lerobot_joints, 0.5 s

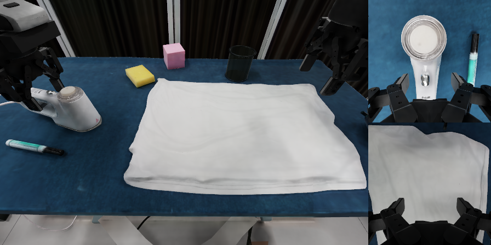R joints -2 -10 -3 -156 -1 145 41, 396 -289 147, 0 0 -100, -100 1 0, 85. L joints 2 1 8 -156 -1 156 65, 394 317 83, -2 -1 -100, -99 16 2, 67. Camera 80 -20 335, 69 1 -72, 3 -100 1
{"right_j1.pos": -2.0, "right_j2.pos": -10.3, "right_j3.pos": -3.5, "right_j4.pos": -155.6, "right_j5.pos": -1.3, "right_j6.pos": 145.4, "right_j7.pos": 41.2, "right_grip.pos": 100, "left_j1.pos": 2.1, "left_j2.pos": 1.1, "left_j3.pos": 7.8, "left_j4.pos": -155.6, "left_j5.pos": -0.8, "left_j6.pos": 155.8, "left_j7.pos": 64.5, "left_grip.pos": 79}

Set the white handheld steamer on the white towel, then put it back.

{"right_j1.pos": -2.0, "right_j2.pos": -10.3, "right_j3.pos": -3.5, "right_j4.pos": -155.6, "right_j5.pos": -1.3, "right_j6.pos": 145.4, "right_j7.pos": 41.2, "right_grip.pos": 100, "left_j1.pos": 2.7, "left_j2.pos": 0.9, "left_j3.pos": 8.1, "left_j4.pos": -155.1, "left_j5.pos": 0.1, "left_j6.pos": 155.9, "left_j7.pos": 63.9, "left_grip.pos": 100}
